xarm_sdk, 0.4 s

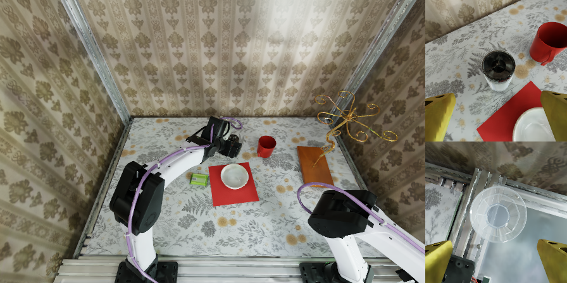R -57 -479 136, 15 -47 -87, -95 -30 0, 92. L 451 34 163, 63 -37 -68, -51 -86 -1, 92. Camera -70 77 811, 63 2 -78, 1 -100 -1
right.set_servo_cartesian([-56.5, -479.1, 135.8, -179.9, -29.8, -72.7])
right.set_gripper_position(840)
left.set_servo_cartesian([450.8, 34.5, 163.2, -179.4, -47.3, -31.3])
left.set_gripper_position(842)

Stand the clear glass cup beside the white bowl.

right.set_servo_cartesian([-55.2, -503.1, 95.1, -180.0, -30.0, -72.4])
right.set_gripper_position(850)
left.set_servo_cartesian([451.8, 34.8, 159.9, -179.2, -46.8, -31.3])
left.set_gripper_position(849)
